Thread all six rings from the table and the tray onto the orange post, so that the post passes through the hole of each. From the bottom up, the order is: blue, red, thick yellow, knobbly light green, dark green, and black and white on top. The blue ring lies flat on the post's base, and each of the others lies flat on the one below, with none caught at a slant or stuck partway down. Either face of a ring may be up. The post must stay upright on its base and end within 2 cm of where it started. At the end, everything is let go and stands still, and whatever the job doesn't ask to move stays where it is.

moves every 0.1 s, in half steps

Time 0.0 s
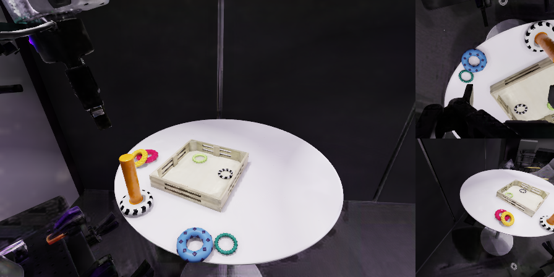C529 R454542339518598505450505586087e339478275

R517524499500504506500
R534548499501510511500
R564586498502518520500
R590616496501526528500
R607640496499530534500
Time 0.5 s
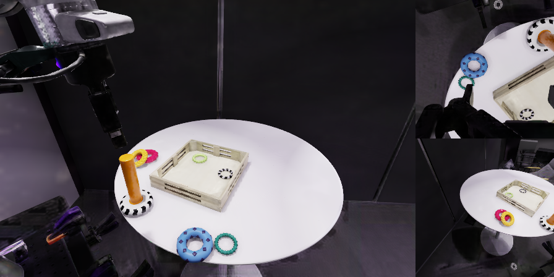C529 R461553339511599506456500590087e349470280

R617652497496534539500
R625652499493534540500
R632652502493534540500
R637652501491534539500
R639654502489534539500
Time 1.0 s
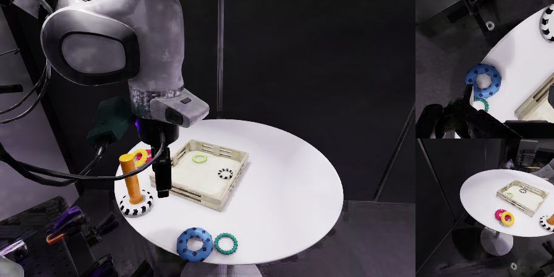C529 R479580338489599504476493597087e386458301

R639654502489530539500
R639656502488528536500
R634652503488526536500
R625646499488526536500
R605620501491522533500
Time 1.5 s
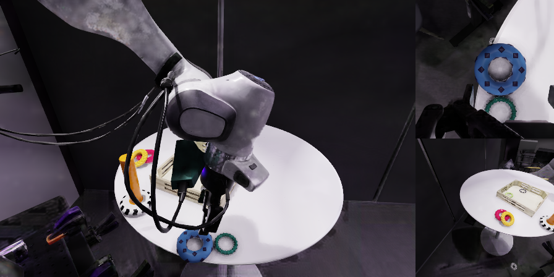C529 R500607337470595500496498600087e425469322

R587594504493518527500
R561554508496512518500
R539522511499508510500
R519498513502506507500
R508486513503506505500
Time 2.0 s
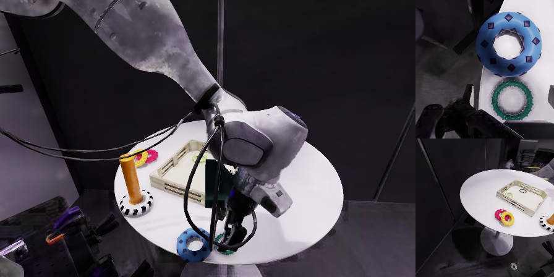C529 R509619336463593498500502600087e440482328

R503482511503506505500
R501486509503506505500
R500490506503504505500
R499494504
hold
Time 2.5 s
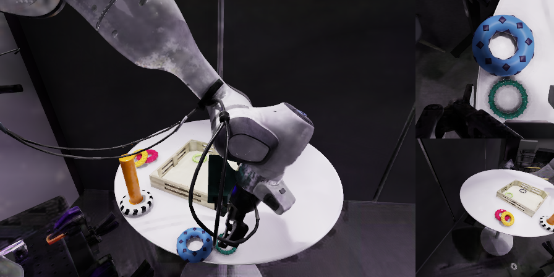C529 R509617337461592500502500600087e440482327

hold
hold
hold
hold
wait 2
R479508493500512500500
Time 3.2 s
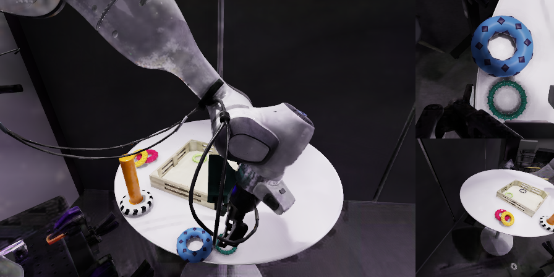C529 R509617338460592501503500600087e440482327

R460516489500524500500
R462546487501522498500
R473570487499514496500
R484572490499506496500
R491570495
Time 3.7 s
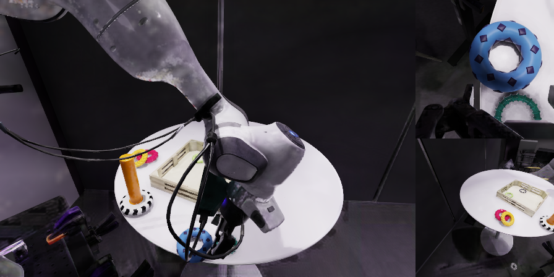C529 R503625337459591505513501599087e442484327

R492558497
R494548500500500494500
R492532499500500494500
R488520498502498494500
R484510499502498494500
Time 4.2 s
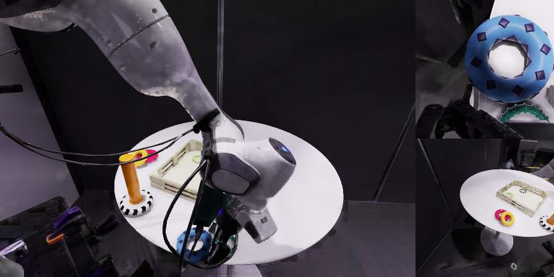C529 R501632337458591504513501599087e444487329

R482504498502498494500
R480500497502498494500
R479498499503498492500
R479496499503498492500
R482496498502498494500
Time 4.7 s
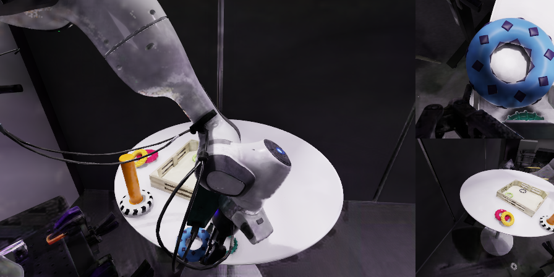C529 R499633337459591505514501599088e444487328

R486496497502498494500
R491496497502498494500
R491496497502498494500
R491496497502496494500
R492496497502496494500
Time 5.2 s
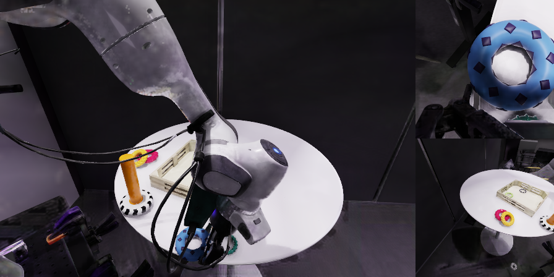C529 R499633337460591505514501599088e443486328

R492496497
R496496499
R500496500
R504496501
R504498501
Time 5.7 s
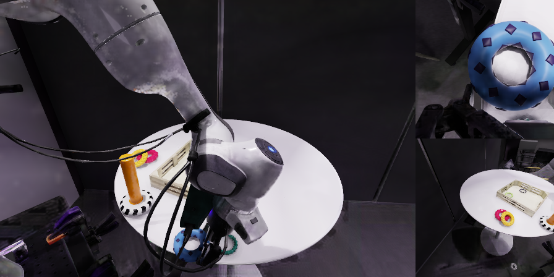C529 R497633337461592505512500599088e442484328

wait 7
R507502498
R511502499
R511502497499508502500
R509502497499514502500
R505504497499518502500
R499504496497522501500
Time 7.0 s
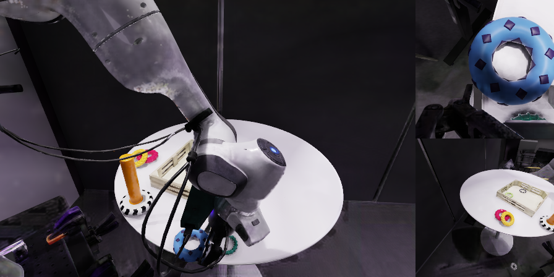C529 R499632337462592508517499599088e442484328

R494506498497518503500
R487506500497512503500
R485506501497508501500
R482504503497506501500
R486502504497506501500
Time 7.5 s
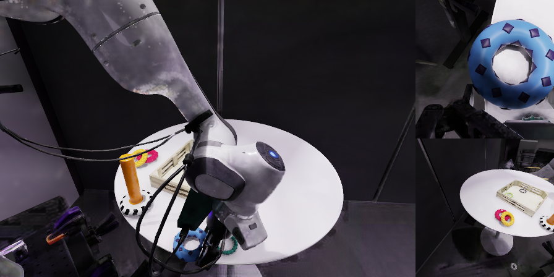C529 R497633336461592509521499598088e442484327

R490500505497506501500
R492500504
R494498504
R494498504
R494498504
R494498504
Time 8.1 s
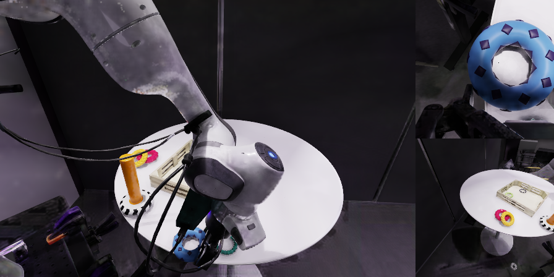C529 R496633337461592509523500597088e442484328

R495498503
hold
hold
hold
hold
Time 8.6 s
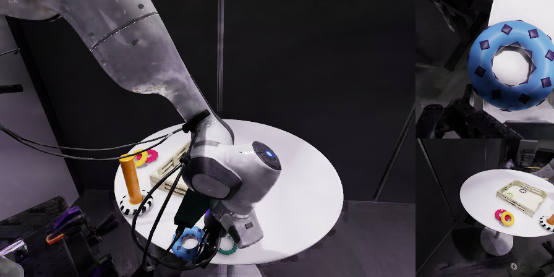C529 R496633337461592509524500597088e441483327

hold
hold
hold
hold
hold
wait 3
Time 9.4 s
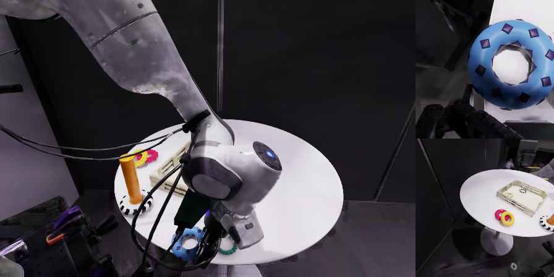C529 R496633337461592509524500597087e441483327

R497500501
R492500504
R493500502
R495500503
hold
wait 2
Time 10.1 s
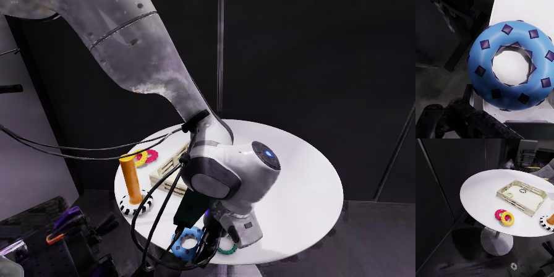C529 R495633337461592509523500597087e441483327

R498500499501500498488
R498500499501500498488
R498500499500500500488
hold
hold
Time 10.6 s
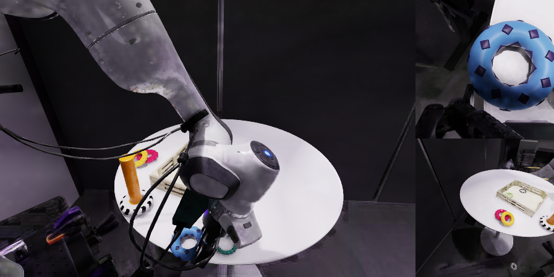C529 R495633337462592509524500597087e441483327

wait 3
R500474500
R499446502
R491400508500502500490
R479360512
R447340533499508502490
R418334551499514502490
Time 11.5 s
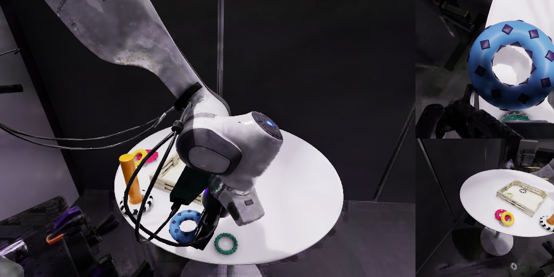C529 R494616340463592510525499597087e431474323

R389344568499516502490
R373354576499518502490
R366362578499518502490
R366366578499518502490
R366370578499520502490
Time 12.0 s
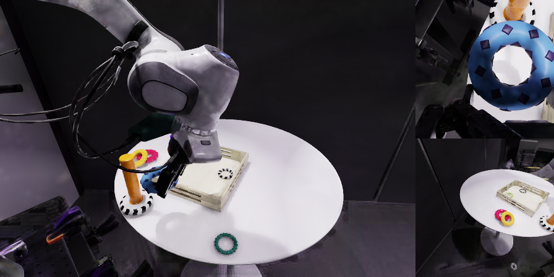C529 R475591356464592514536500593087e406460315

R366372578499520502490
R366400580499520502490
R365428583499520502490
R391480567501516503490
R418520551503514503490
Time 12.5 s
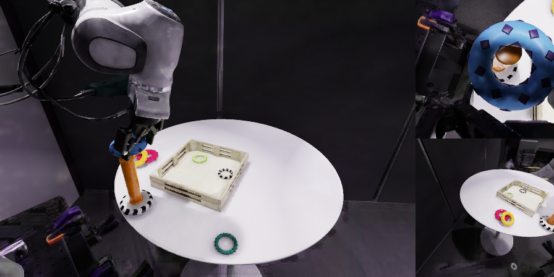C529 R454577369466593515544501590087e386457305

R456530530505510504490
R483524520505508504490
R497508516505506504490
R504500520506506502490
R504498520506506502490
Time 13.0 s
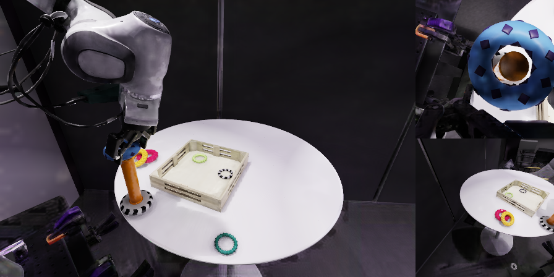C529 R448581370466593516546501589087e385457304

R504498520503504503490
R501498515
R503500511
R505498510
R506498506
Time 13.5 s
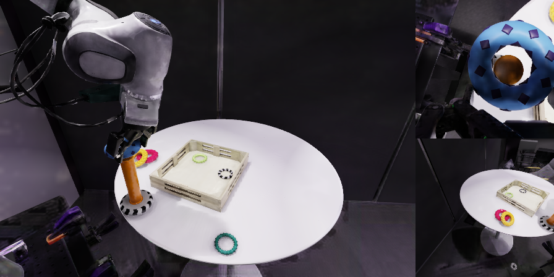C529 R448580372465592518547500588087e385457304

R505498504
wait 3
R496498499
R497498497
R497498497
R497498497
R497498497
R497498497
R497498497
R501508498
R506520500
R506532500
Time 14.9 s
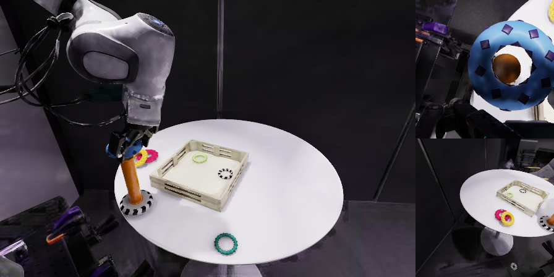C529 R449581373464592518548501588087e387457305

R508544503
R509552505
R510556508
R508558507503498497490
R509560505506498496490
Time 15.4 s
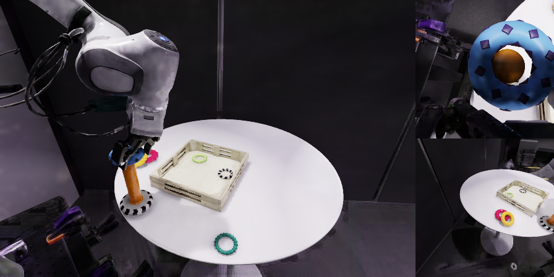C529 R449588373463591517549503587087e392457309

R508576503506498496490
R506590502504496495490
R504606499504496495490
R504616499501496496490
R504620499
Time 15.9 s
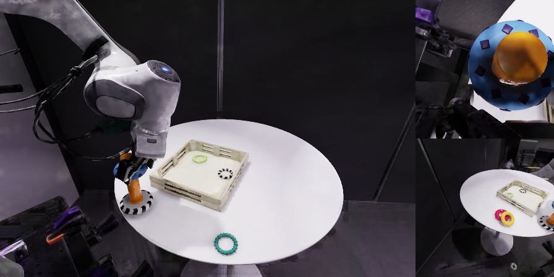C529 R449602373464591519549502587087e400459317

R505622497501496496490
R505614497502496494490
R506604500502496494490
R505582497502494494490
R504566495501494496490
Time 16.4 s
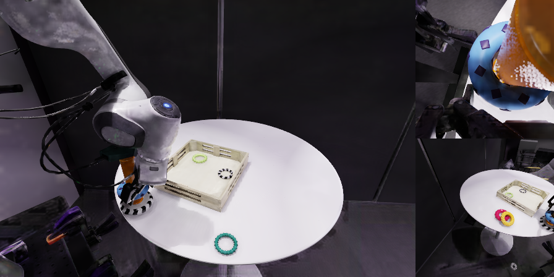C529 R448620372463591519549502587087e411464328

R506544496502496494490
R509526499502496494490
R508514501502496494490
R508508501502496494490
R508508501502496494490
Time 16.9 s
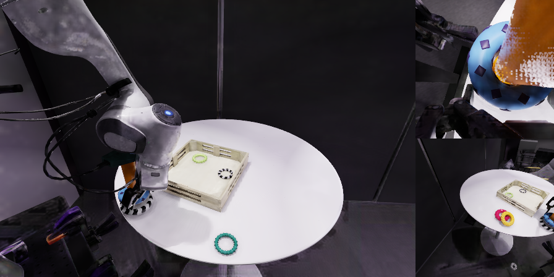C529 R448623372463591518549502587087e414466330

R507508498502496494490
R505508497
R501508496
R499506496
R499502496
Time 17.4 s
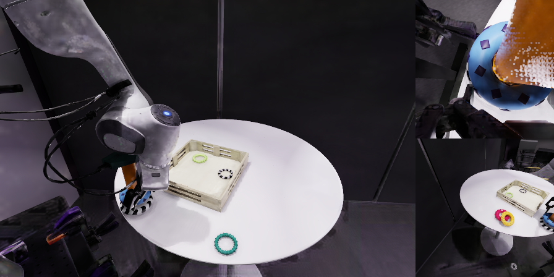C529 R449624373465592518547501588087e414466331

R499500496
R499498496
R499498497
hold
hold
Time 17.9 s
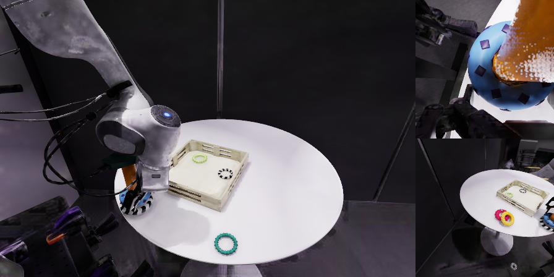C529 R449625372465592518548501588087e415467331

hold
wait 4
R500496500500500500514
hold
R500496500
R500496500
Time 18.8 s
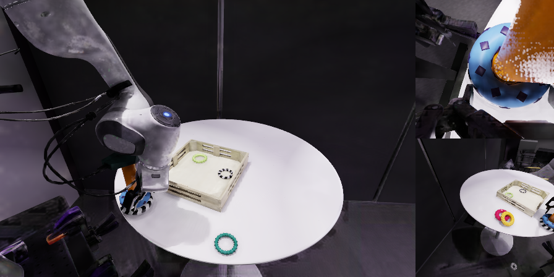C529 R449625372465592518548501588087e414467331

hold
hold
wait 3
R516492491
R532482481
R555468468
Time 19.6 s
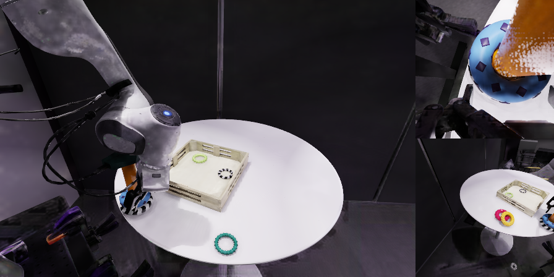C529 R451623371466592519548500588087e414466330

R570454460
R590444496499502497460
R602440534498506493460
R594452591496508488460
R579466630494508485467
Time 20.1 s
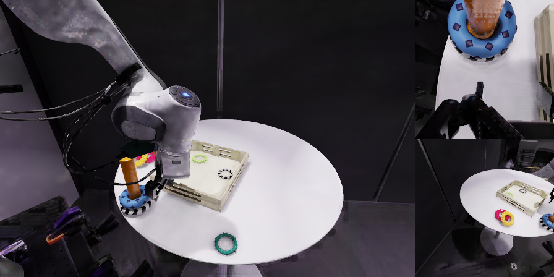C529 R468613374473594521550496586061e413465327

R562484656492508485476
R555500668491508482486
R539512673491510478495
R526518673491512476500
R485520664492514474500
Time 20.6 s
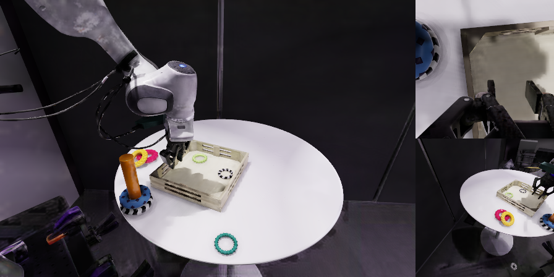C529 R473608404486597520555490583041e412467335

R452518655492514474500
R415514634494512475500
R390510615496512475500
R375508595496512475500
R368506580497512476500
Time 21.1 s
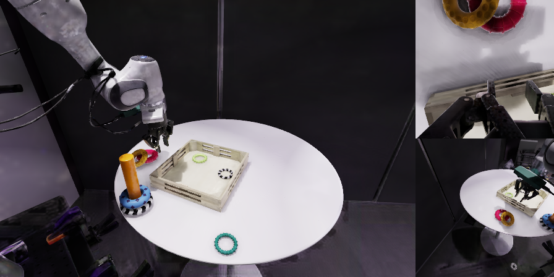C529 R455608428503598519558483580041e403469344

R371502571497512478500
R375498566499512478500
R400496553499510483500
R425496542501508485500
R463500523499506489500
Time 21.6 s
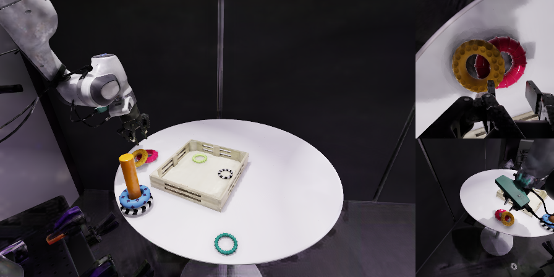C529 R433607439513598518560478577041e391469348

R490502511499504491500
R505506504500502494500
R509506503
R506508502
R503508503
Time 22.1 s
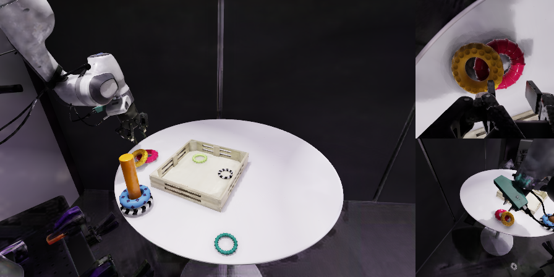C529 R432606440516597518561476575041e390469348

R501508504
R499508504
R499508504
R501506503
R503502503
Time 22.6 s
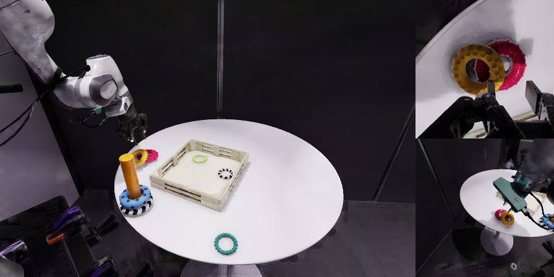C529 R432608440517597518561476576041e389470349

R503500503
R503498503
R501498504
R501498504
hold
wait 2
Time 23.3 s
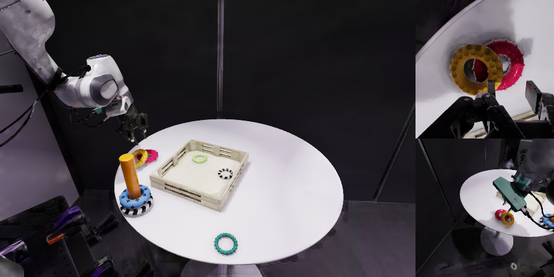C529 R432607441517597518561475576041e389470349

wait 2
R502518494501500503500
R504536489
R505550491
R504558493
R503554497
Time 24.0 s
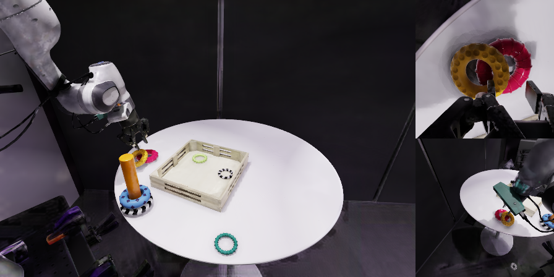C529 R433614440517597517561476575041e390472353

R504548501
R504540506
R507534511
R507522511
R506514508
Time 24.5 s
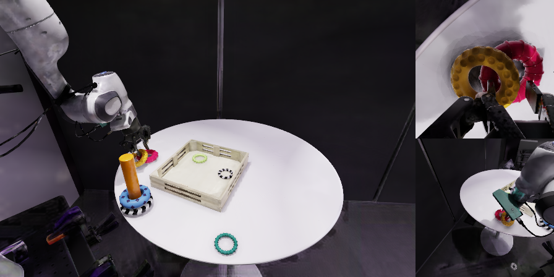C529 R433621440517597517561476575041e391476358

R504506508
R503500505
R501498504
hold
hold
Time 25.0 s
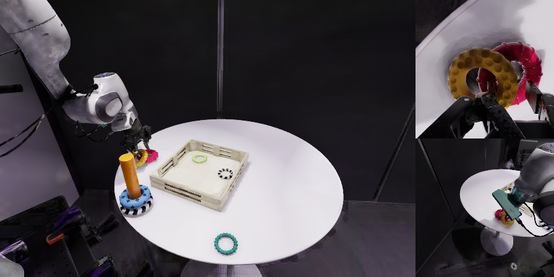C529 R434621441517597518561476575041e391477358

hold
hold
hold
hold
hold
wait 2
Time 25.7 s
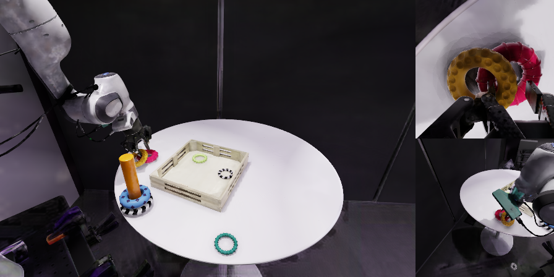C529 R434621441516597519561475575042e392477358

R499498497502500501460
R499498497502500501460
R499498497502500501460
R499500496500500500470
R508486484492500504479
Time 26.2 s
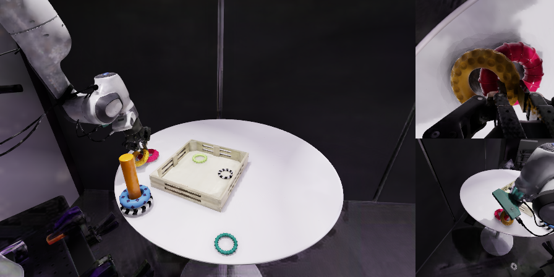C529 R434621441516597519561475575019e393477358

R515472473486500510480
R536478442465500524480
R556482420446500535490
R569496413440500541490
R572512417440500541490
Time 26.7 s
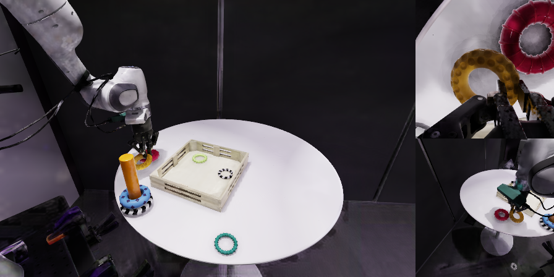C529 R442619428500600494563505578019e399476355

R549534447456500532490
R527556475470500520490
R507564498482500511490
R496560505488500504490
R497540508491500503490
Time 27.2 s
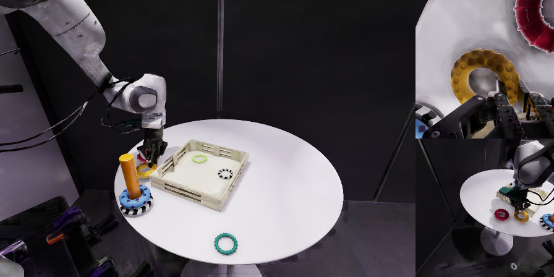C529 R446627422489597480561523576019e406482360

R502520507493500502490
R506508506496502501523
R507502504496502501523
R506502502496502501523
R506502502496502501516
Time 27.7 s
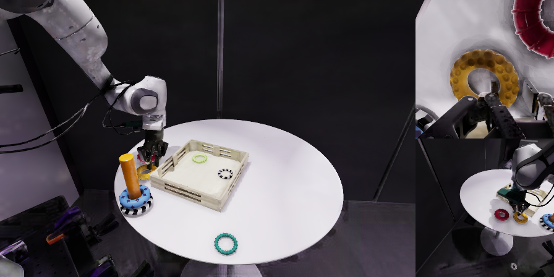C529 R446628422489597479561523576039e406484362

R504504499496502501506
R504504499
R504504499
hold
hold
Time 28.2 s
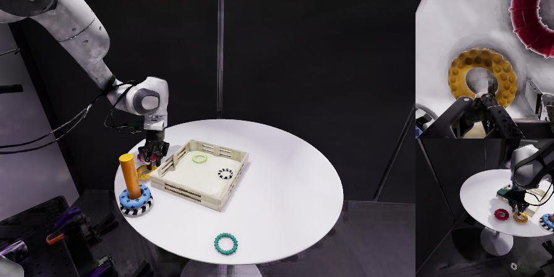C529 R447629422488597478561525575042e407485363

hold
hold
hold
hold
hold
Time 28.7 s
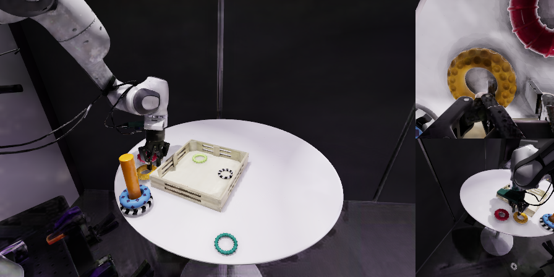C529 R447629423488597478561525575042e407485363

hold
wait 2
R500472506500496500500
R504448514
R504442533503468509500
R505444548506442519500
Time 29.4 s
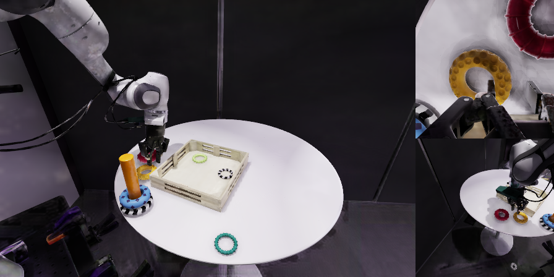C529 R446624426487597477556526579042e407484362

R505458561509418528540
R507474568510404533540
R514488572513398536540
R519500576515396539534
R520506578516394539525
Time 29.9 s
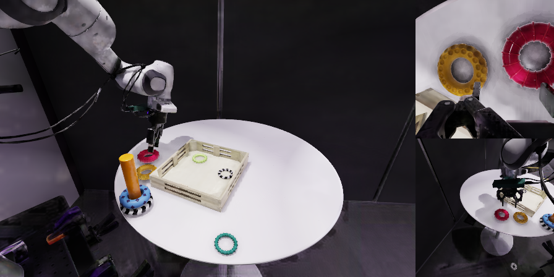C529 R444617436481595476505526597071e411487363

R521506583518394540516
R521506583521400539507
R520506580521404537500
R521508568519422532500
R521508556517436525500
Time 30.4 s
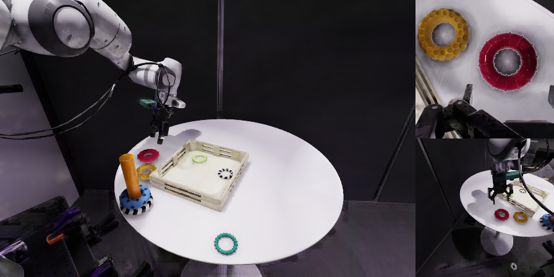C529 R444615449473592473445508583087e418500369

R523512539511458516500
R521512524508474509500
R521512513505486504500
R519510506504490501500
R516508503502492501500
